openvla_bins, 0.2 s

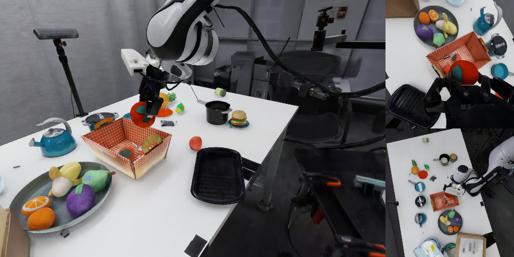R -160 -45 657, -41 79 46, -41 -61 68, 71. Camera 459, -2 -87 -49

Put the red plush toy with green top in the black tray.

148 129 127 128 131 123 90
